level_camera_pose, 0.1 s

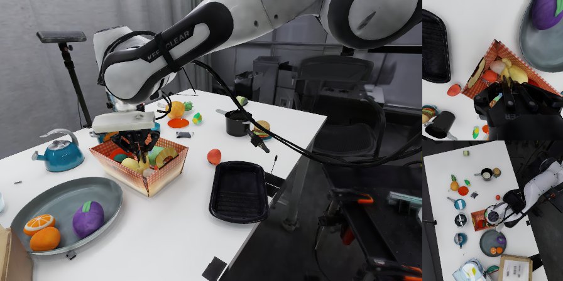R -210 366 548, 2 100 4, -100 3 -8, 10. Camera 459, -1 49 87, 100 2 0
R448592387502600504400503492010

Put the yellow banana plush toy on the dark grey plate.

R448591387502600504400502492000
